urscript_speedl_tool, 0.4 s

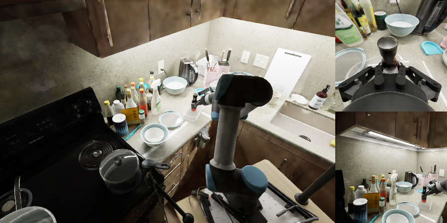R 217 840 1084, -48 67 57, 77 0 64, 41. Camera 920, 0 65 76, 100 0 0

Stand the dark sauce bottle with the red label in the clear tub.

speedl(in_tool([0.001, 0.000, 0.001, 0.00, 0.00, 0.00]), a=5)
rq_move(254)
